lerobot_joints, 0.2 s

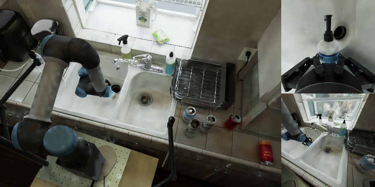R joints -175 -15 102 -181 -115 -59, 539 79 -129, 9 -41 -91, 88 -39 26, 57. Camera -156 -377 1210, 48 14 -86, 26 -97 0
{"j1.pos": -175.0, "j2.pos": -14.8, "j3.pos": 102.1, "j4.pos": -180.8, "j5.pos": -114.6, "j6.pos": -59.4, "grip.pos": 67}

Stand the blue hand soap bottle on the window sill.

{"j1.pos": -175.0, "j2.pos": -17.9, "j3.pos": 104.0, "j4.pos": -179.9, "j5.pos": -114.6, "j6.pos": -59.0, "grip.pos": 47}
